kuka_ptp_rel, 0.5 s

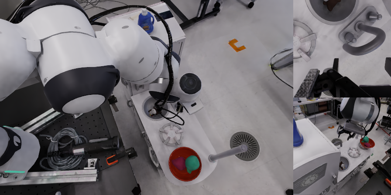R joints 0 64 5 -93 32 167 7, 667 59 197, 18 21 -96, 56 78 28, 77. Camera 379 -239 1046, 14 39 -91, 94 -34 0

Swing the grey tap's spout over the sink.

PTP_REL {A1 0.27, A2 9.50, A3 -1.55, A4 10.95, A5 -1.59, A6 -2.03, A7 1.52}
GRIP(76.4)
